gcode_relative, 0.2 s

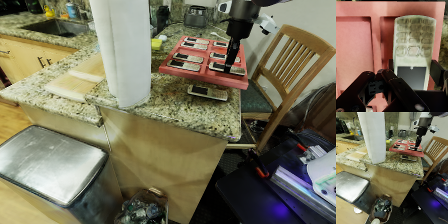R 438 122 53, 0 1 -100, -70 72 1, 55. Camera 31 608 335, 64 -38 -66, -46 -88 6

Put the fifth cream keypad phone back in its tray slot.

G91 G1 X-0.1 Y0.6 Z-3.6 A0.0 B0.0 C0.0 S14.5
